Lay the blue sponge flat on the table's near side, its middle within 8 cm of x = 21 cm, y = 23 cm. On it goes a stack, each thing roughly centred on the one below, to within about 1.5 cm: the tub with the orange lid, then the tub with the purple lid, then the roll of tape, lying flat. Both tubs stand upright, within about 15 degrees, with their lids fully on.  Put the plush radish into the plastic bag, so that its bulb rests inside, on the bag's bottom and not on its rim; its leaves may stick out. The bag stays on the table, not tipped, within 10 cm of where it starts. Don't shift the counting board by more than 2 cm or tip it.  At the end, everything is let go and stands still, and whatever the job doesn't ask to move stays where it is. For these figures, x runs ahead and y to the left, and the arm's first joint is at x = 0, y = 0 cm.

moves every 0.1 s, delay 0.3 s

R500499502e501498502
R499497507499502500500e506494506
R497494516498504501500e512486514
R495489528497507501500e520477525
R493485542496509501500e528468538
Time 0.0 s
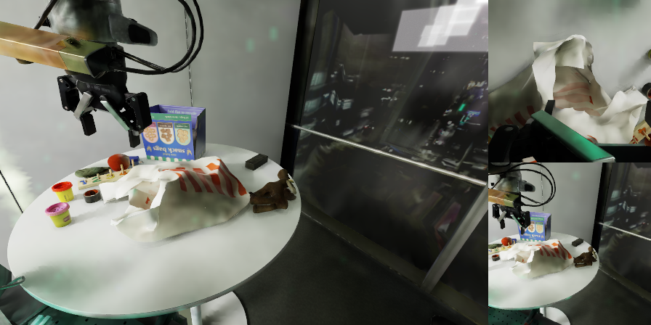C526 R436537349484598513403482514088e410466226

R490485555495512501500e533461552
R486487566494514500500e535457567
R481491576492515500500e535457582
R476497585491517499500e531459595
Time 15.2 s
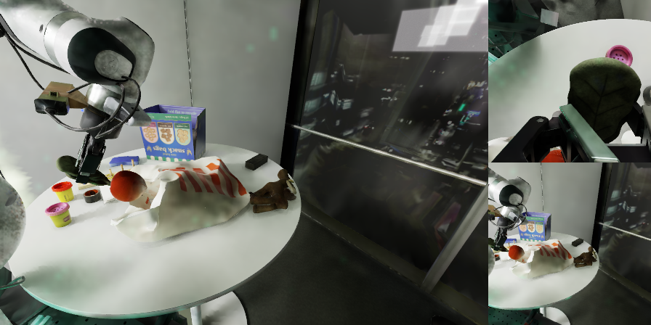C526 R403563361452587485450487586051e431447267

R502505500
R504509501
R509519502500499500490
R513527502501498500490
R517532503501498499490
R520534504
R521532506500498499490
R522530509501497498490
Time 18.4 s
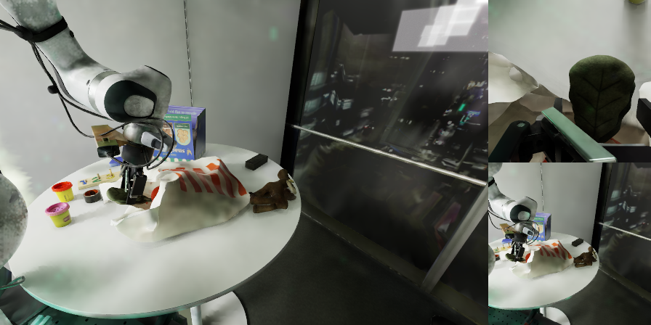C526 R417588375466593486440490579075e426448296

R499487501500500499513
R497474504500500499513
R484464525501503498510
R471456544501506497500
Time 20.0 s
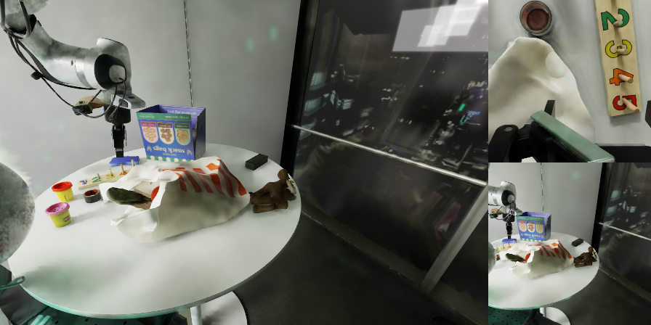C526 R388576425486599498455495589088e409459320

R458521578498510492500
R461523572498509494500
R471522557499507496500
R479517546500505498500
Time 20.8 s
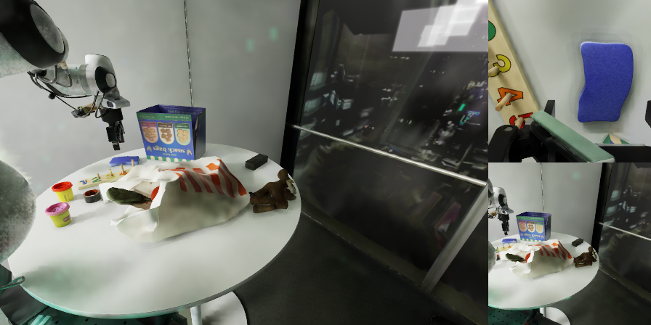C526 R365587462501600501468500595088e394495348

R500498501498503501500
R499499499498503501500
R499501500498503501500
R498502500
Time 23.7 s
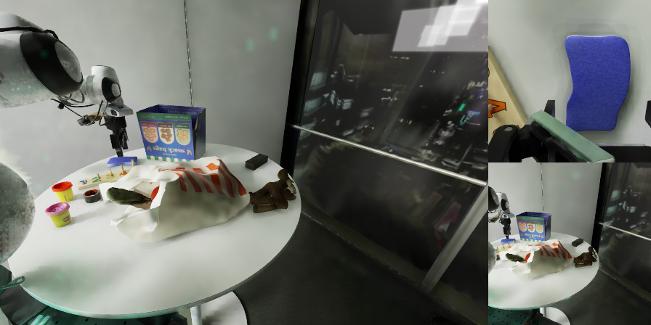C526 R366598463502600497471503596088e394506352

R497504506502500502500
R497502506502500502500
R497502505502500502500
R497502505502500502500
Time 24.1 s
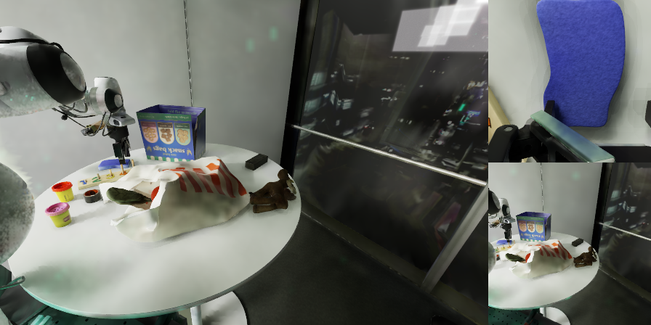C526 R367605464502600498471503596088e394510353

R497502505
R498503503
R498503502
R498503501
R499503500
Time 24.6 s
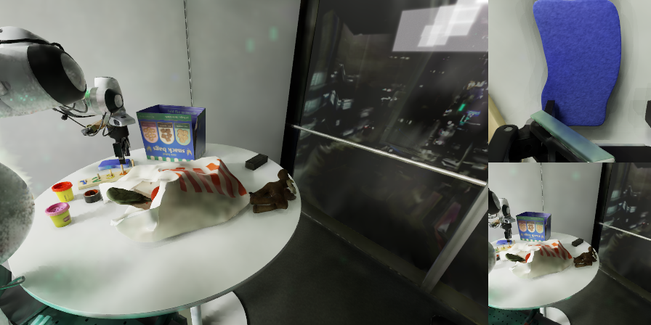C526 R366605465501600499472501596088e394510353

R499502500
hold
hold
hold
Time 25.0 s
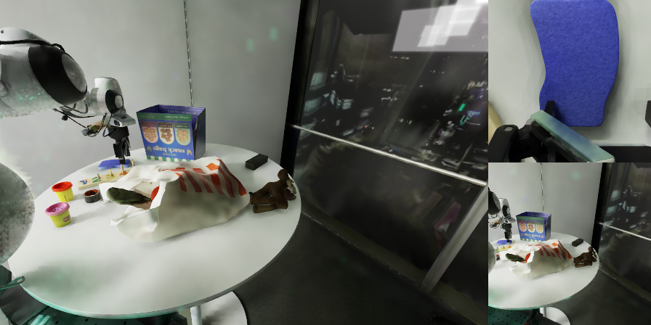C526 R366605465501600500472501596088e394510353

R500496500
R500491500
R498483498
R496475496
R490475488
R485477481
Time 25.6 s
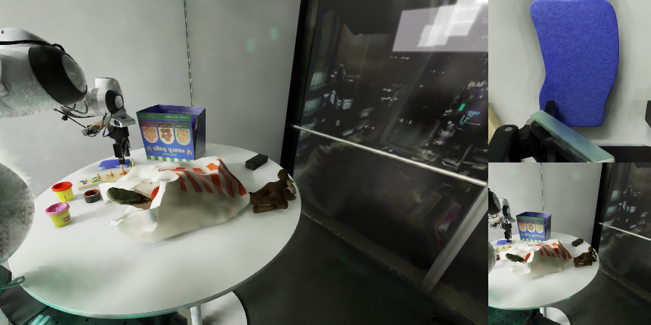C526 R366605465500600500472500596088e394510353

R482485473499498499500
R481493469
R487502472
R495507477
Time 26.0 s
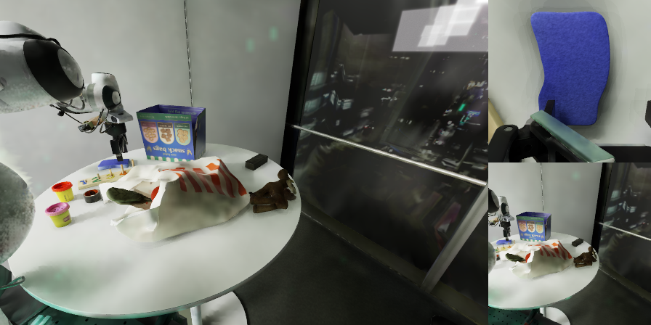C526 R363601465499600501471499596088e393507352

R502509483
R505509487
R505505490
R503502492
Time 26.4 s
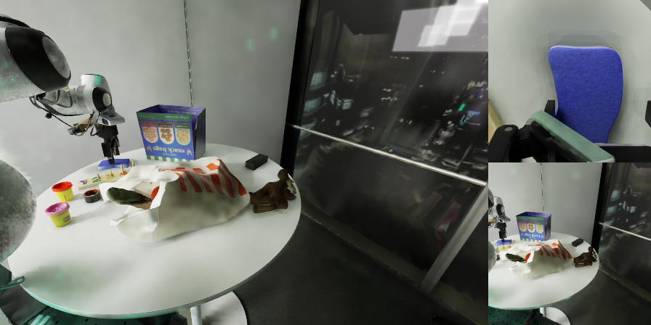C526 R357604460500600501468499595088e390503350

R501498493
R501496494
R501495494
R501495494
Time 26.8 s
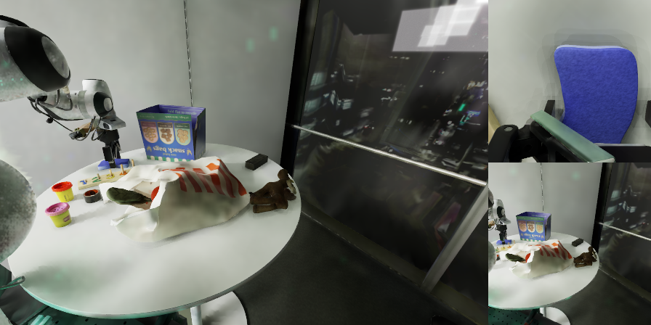C526 R358607459500600500469500595088e390503350

R501495494
R500495494
R500495496
R501497497
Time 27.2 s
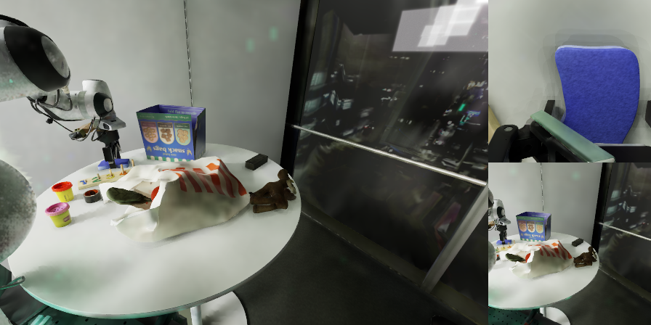C526 R358607458500600500469500595088e390503349

R502499499
R503500500
R502501502
R502501502
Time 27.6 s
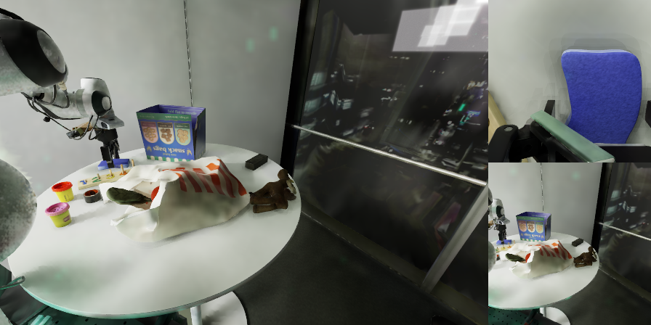C526 R358605457500600500470500595088e390501349

R502501502
R502501502
R501501502
R501501502
R501501502
R500501502
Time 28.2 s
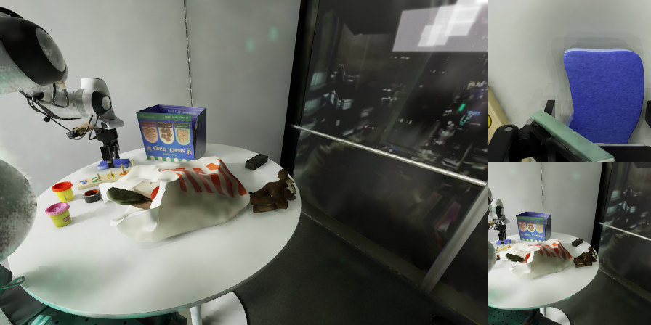C526 R358605457500600500470500595088e390500349

R500501502
R500501502
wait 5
R499500502500500500460
R499500502500500500460
R499500502500500500460
R500501501499500500460
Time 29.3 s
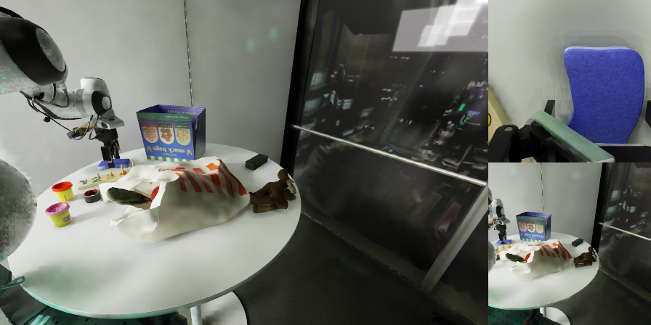C526 R358605457501600500470500595087e390501349

R500501500499500500460
R500500499499500500460
R501489498499500500460
R501478497499500500460
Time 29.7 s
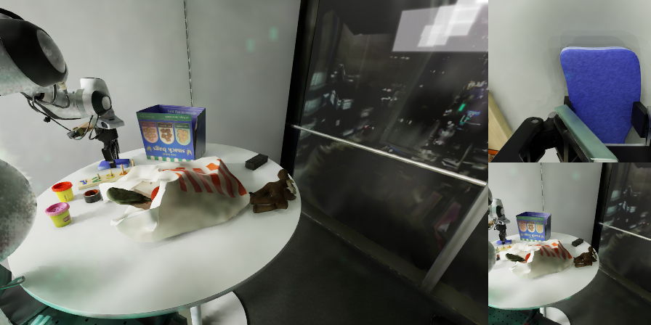C526 R358605457501600501470500595058e390501349

R505456486
R509436473
R516432448
R522435423
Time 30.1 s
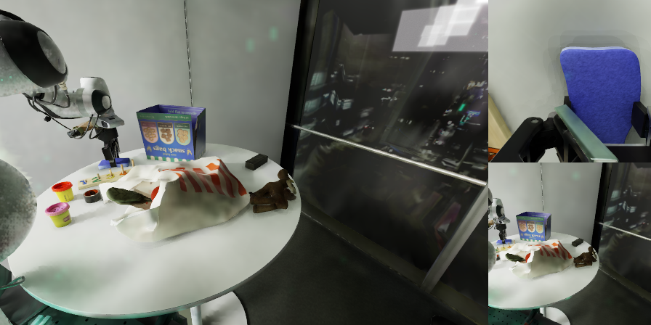C526 R358604458501600501470499595058e390500348

R528451401496500501490
R531465389497500501490
R536483378497500501490
R540499369496500501490
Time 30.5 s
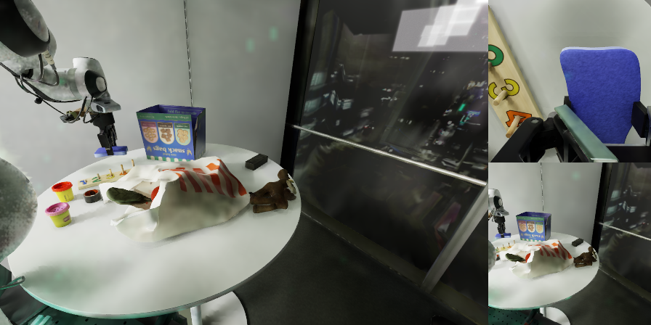C526 R361586453501600502470498595058e392486341

R542512362495500501490
R543518360495500501490
R540517364496499501490
R535509374
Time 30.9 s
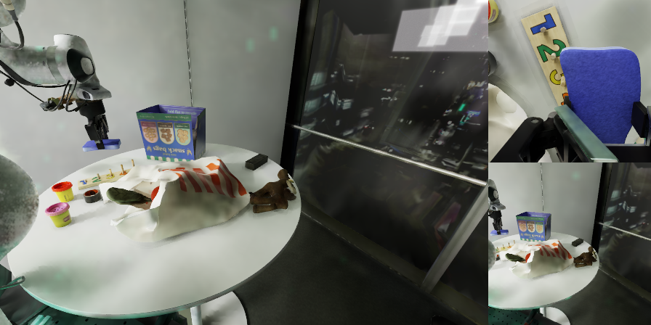C526 R370575429501600503471497596058e400463322

R531502382501499503490
R529500387502499504490
R528501390503499505490
R527503391503499505490
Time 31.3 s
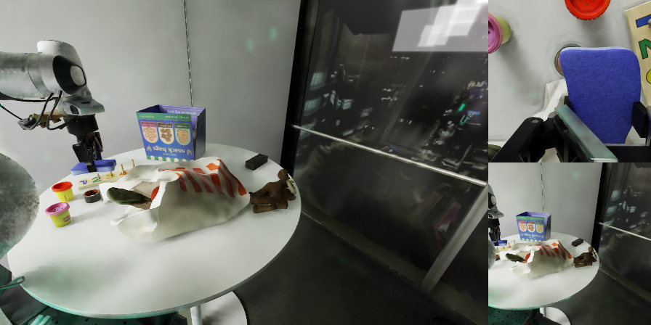C526 R381581400504600498471503596058e410452306

R525506400503499505490
R523508408503499505490
R516509430504499505490
R510510449504499504490
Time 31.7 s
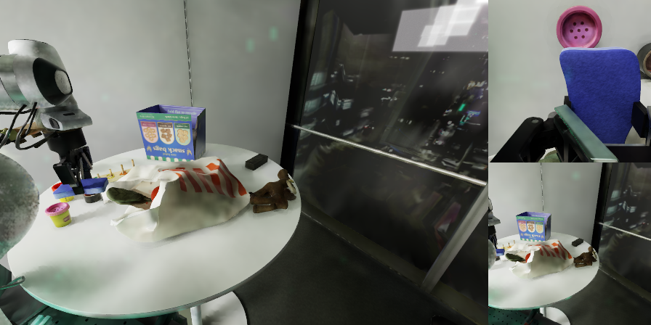C526 R391583370504600496471505596058e425447286

R505506468504499503490
R502504481504499503490
R500502488504499502490
R500501491503500502490
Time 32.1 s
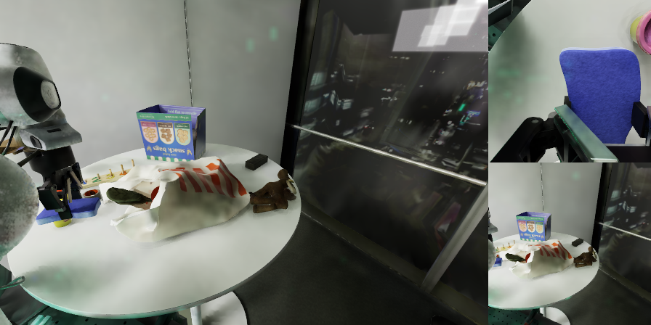C526 R395586354502600497471504596058e434447274

R500501491503500501490
R500501492503499502490
R500500492
R501500494
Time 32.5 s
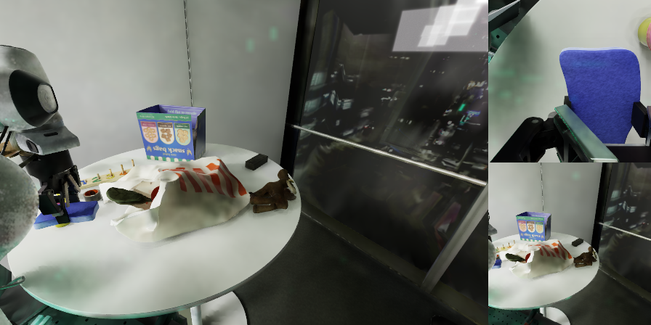C526 R395586353501600498471503596058e435447272

R501499496
hold
hold
hold
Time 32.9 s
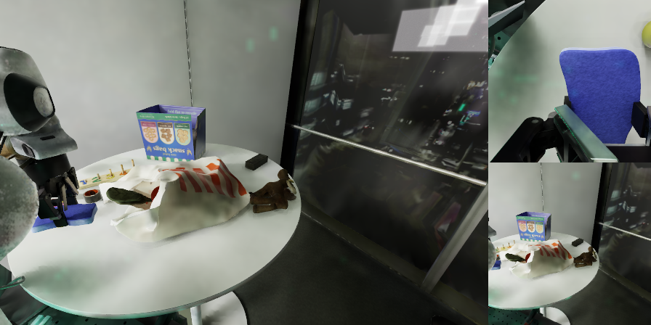C526 R395586351500600500470500596058e436448269

R500501502
R500501502
R500501502
R500501502
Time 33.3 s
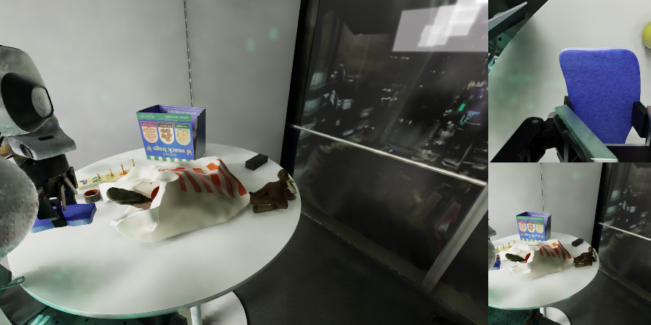C526 R395586351499600501470499595058e437448267

R500501502
R500501502
R500501502
R500501502
R500501502
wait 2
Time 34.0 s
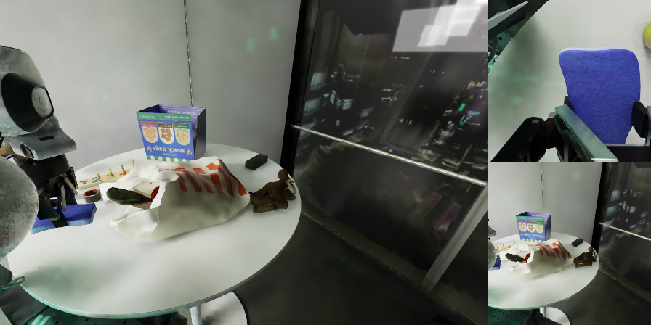C526 R395586351499600500470499595058e437448268

hold
hold
hold
hold
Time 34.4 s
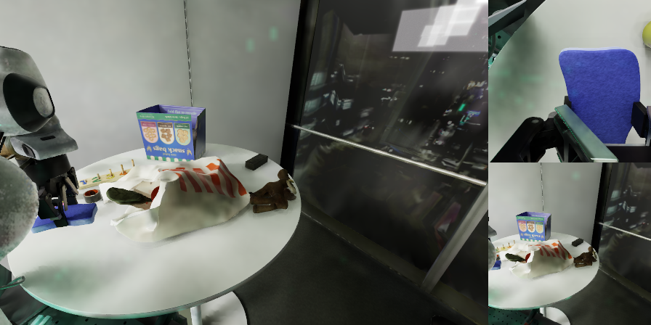C526 R396586351500600500470500595058e436448269

R498510500
R498521501
R498533500
R499542498
R500544497
R500544496
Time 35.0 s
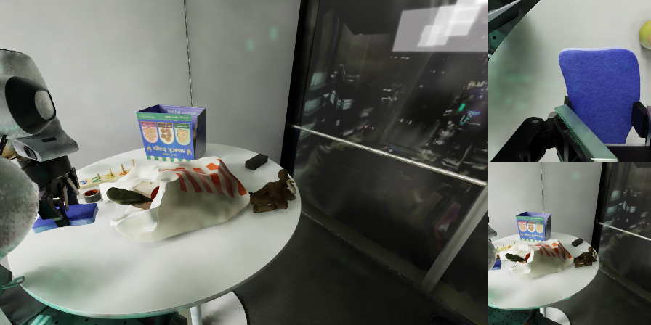C526 R395588352499600501470498595058e434447272

R499535496
R499527496
R499516498
R498508499
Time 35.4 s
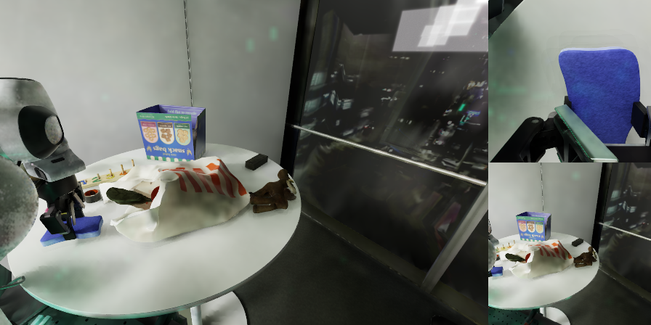C526 R395599352500600501469499595058e427446284

R498502500499501500517
R498499500499501500517
R498499499499501501517
R498500498499501501510
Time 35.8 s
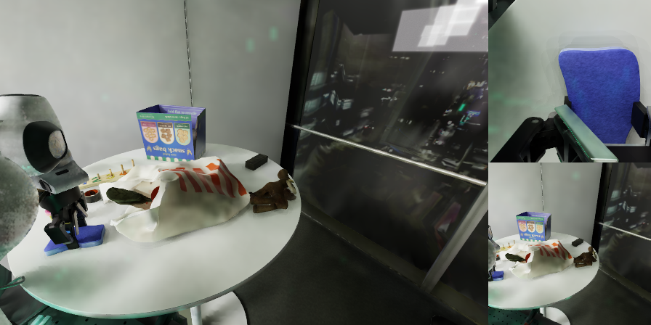C526 R395605352501600500469500595058e422447291

R498486498
R499472499
R492447506
R486425513
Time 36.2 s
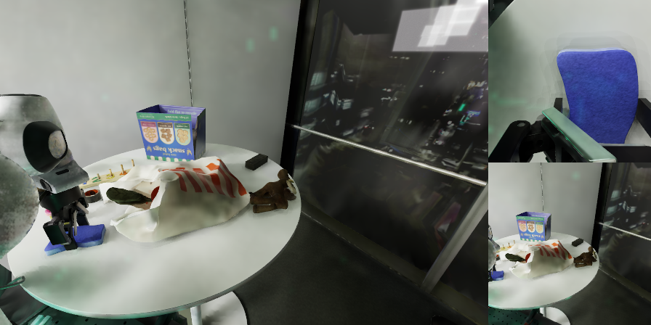C526 R395605352500600500470500595074e422447290

R470424529501499500500
R458431540502498500500
R447455550
R440477556499499498500
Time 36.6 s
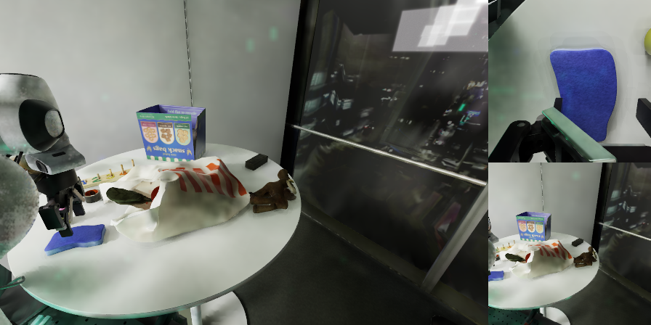C526 R391590357499600499468501595074e427446283

R438499561498499497500
R437515565497499496500
R442526563496499495500
R447531559496498496500
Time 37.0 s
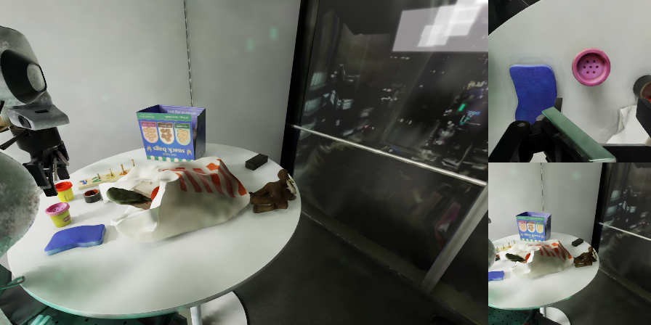C526 R377577370496600503466496594074e426447283

R461530544497498496500
R474527530497499497500
R486517516497499498500
R493508507
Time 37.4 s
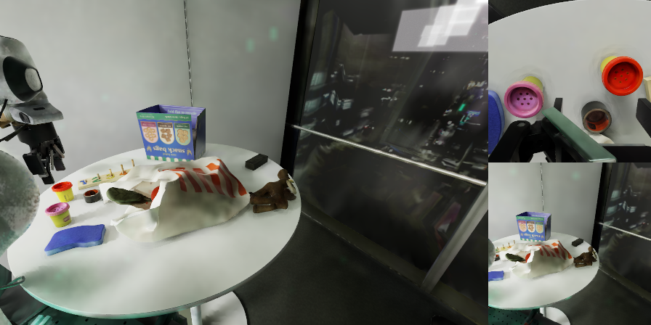C526 R359583389498600502464498593074e409450301

R496501502
R498497499
R499497497
R499498496
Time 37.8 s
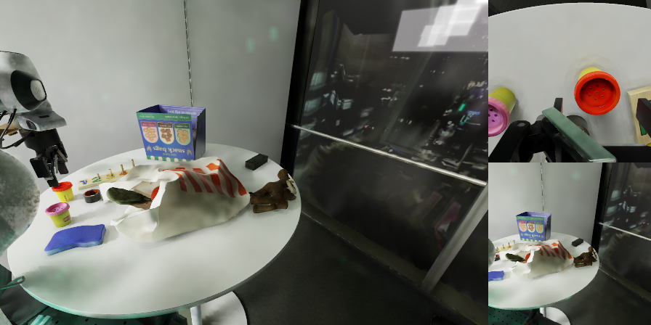C526 R355588393500600501463499593074e402454308

R499498496
R500498498
hold
hold
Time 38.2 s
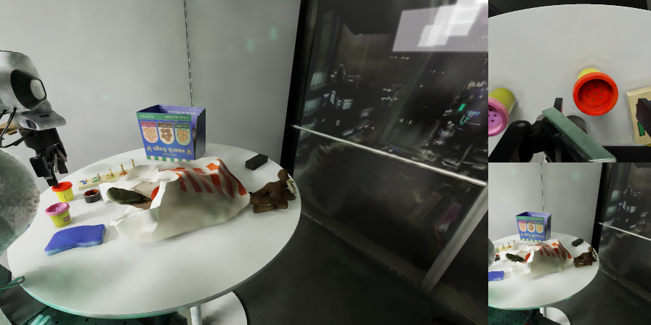C526 R355587393500600500463500593074e401454308

hold
hold
hold
hold
